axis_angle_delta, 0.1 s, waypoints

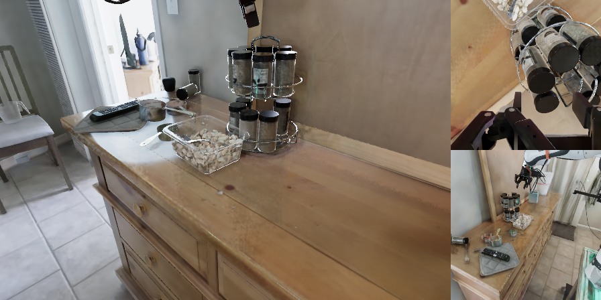R 694 -192 304, 34 -7 -94, 61 77 17, 58. Camera 283 -586 332, 58 66 -48, 75 -66 -2

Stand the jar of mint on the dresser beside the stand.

position: 0.4 -0.2 0.2; rotation: 0.82 -0.35 -0.46 0.9
